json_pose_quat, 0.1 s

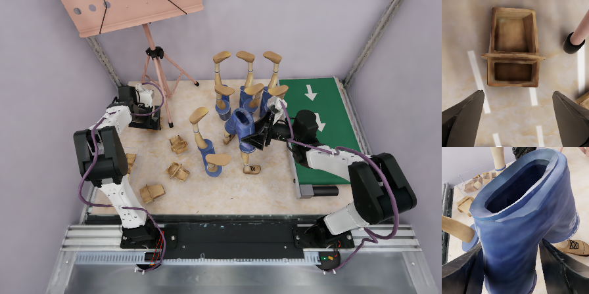R 314 -45 201, 27 96 0, 92 -26 -29, 59. L 454 356 61, 53 -11 -84, -16 -99 3, 76. Camera -117 19 860, 50 3 -87, 0 -100 -4
{"right": {"position": [0.314, -0.045, 0.201], "rotation": [0.504, -0.621, -0.339, -0.496], "gripper": 0.059}, "left": {"position": [0.454, 0.356, 0.061], "rotation": [0.036, 0.957, -0.075, 0.277], "gripper": 0.076}}

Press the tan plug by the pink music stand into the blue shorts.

{"right": {"position": [0.319, -0.044, 0.194], "rotation": [0.501, -0.623, -0.337, -0.498], "gripper": 0.018}, "left": {"position": [0.475, 0.356, 0.062], "rotation": [0.031, 0.935, -0.104, 0.337]}}
